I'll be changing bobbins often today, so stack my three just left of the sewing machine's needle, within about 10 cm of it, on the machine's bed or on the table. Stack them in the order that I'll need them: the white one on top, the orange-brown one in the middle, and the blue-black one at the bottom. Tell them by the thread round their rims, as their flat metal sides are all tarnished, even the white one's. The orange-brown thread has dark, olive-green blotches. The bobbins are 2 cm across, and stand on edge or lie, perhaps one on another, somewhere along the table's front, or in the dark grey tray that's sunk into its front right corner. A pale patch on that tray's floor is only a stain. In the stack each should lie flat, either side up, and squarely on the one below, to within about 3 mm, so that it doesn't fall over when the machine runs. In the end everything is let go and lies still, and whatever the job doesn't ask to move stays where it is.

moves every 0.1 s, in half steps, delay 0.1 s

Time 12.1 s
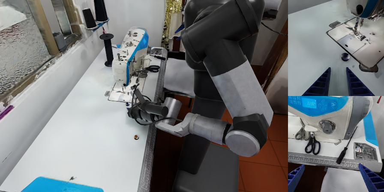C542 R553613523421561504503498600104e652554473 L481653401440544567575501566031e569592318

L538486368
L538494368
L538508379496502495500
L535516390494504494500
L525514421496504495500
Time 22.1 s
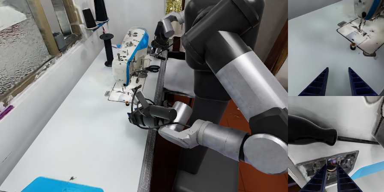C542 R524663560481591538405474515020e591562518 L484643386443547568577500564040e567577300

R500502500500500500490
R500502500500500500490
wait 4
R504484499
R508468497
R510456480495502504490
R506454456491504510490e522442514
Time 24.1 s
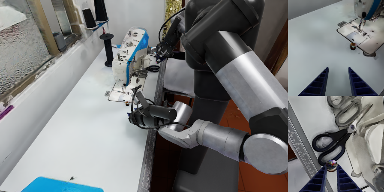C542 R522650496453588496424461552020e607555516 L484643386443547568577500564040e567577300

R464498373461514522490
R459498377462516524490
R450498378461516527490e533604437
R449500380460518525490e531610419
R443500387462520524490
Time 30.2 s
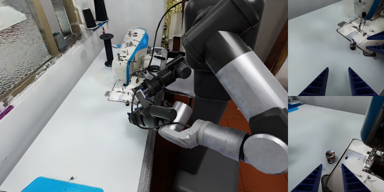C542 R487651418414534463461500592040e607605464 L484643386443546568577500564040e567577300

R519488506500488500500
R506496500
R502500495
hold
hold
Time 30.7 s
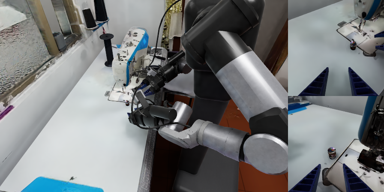C542 R490649420416534457454500589044e607602475 L484643386443546568577500564040e567577300

hold
hold
hold
hold
hold
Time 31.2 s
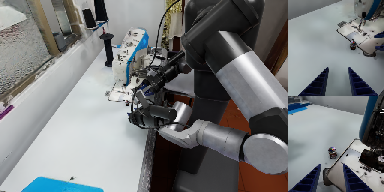C542 R490649419416534457454500589044e607602475 L484643386443546568577500564040e567577300

hold
hold
hold
hold
hold
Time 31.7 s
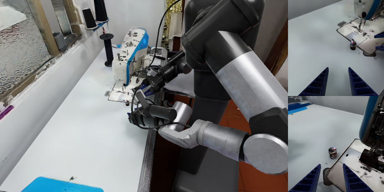C542 R490649419417534457454500589044e607602475 L484643386443546568577500564040e567577300

done
